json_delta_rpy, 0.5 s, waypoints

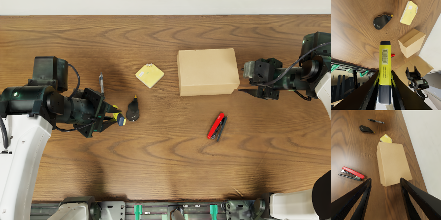R 367 -199 191, 32 65 -68, 94 -11 34, 56. L 253 161 218, 18 -57 -80, 81 -37 45, 24. Camera 66 34 789, 33 -1 -94, -1 -100 0

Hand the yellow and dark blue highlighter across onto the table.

{"right": {"position": {"x": -63.3, "y": 72.9, "z": 25.7}, "rotation": {"roll": 19.4, "pitch": -18.2, "yaw": 0.9}, "grip": 0.57}, "left": {"position": {"x": 14.1, "y": -96.2, "z": 32.6}, "rotation": {"roll": -24.8, "pitch": -3.3, "yaw": -8.8}, "grip": 0.00}}
